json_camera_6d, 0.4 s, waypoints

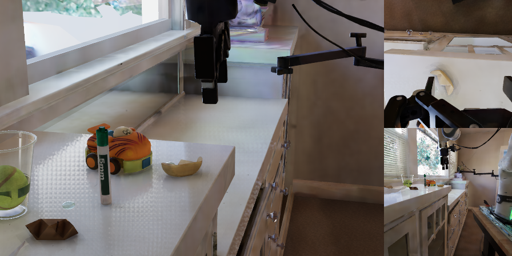R 37 -54 863, 7 91 40, -21 41 -89, 88. Camera 354, 0 -96 -29
{"arm": {"position": [0.037, -0.054, 0.863], "rotation": [0.975, 0.025, -0.223, -0.213, 0.409, -0.887], "gripper": 0.088}}

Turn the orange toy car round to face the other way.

{"arm": {"position": [-0.111, -0.077, 0.969], "rotation": [0.865, 0.141, -0.482, -0.502, 0.274, -0.821], "gripper": 0.088}}
